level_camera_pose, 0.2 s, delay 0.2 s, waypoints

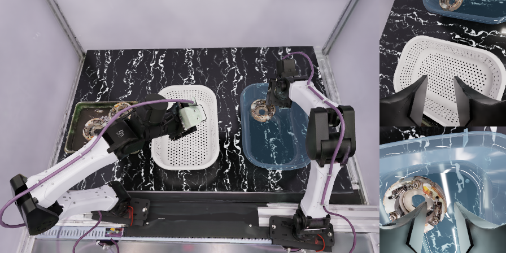R 301 920 591, 7 88 46, 98 1 -19, 41. L -33 710 408, 72 49 49, 34 38 -86, 40. Camera 973, -4 88 48, 100 4 0
R575730398507588546598501481041 L492677352572549549534538414040

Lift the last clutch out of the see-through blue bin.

R575736396507590542598500482041 L492677352572549550534537414041
